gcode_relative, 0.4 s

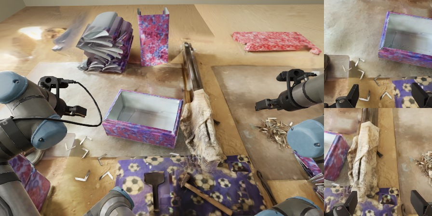R 379 -394 494, 50 3 -87, 2 -100 -2, 88. L 373 396 488, 49 -1 -87, -2 -100 0, 88. Camera -80 52 1005, 68 -2 -73, -3 -100 0

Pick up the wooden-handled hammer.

T2 G91 G1 X21.4 Y-23.1 Z-26.0 A0.6 B2.7 C-8.2 S87.6
